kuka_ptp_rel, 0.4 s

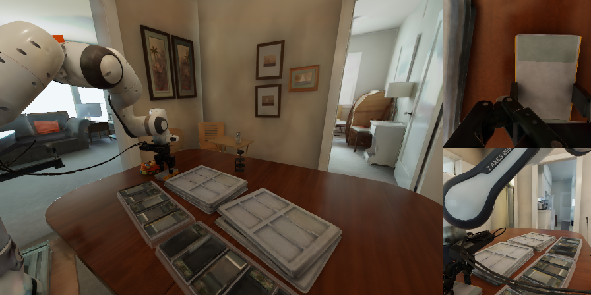R joints 27 46 11 -91 -16 133 28, 558 397 26, 0 -8 -100, -33 94 -7, 62. Camera 181 -494 438, 64 72 -29, 74 -67 -2

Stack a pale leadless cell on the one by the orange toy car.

PTP_REL {A1 -0.48, A2 -0.26, A3 0.36, A4 -0.32, A5 0.34, A6 -0.10, A7 -0.41}
GRIP(72.6)
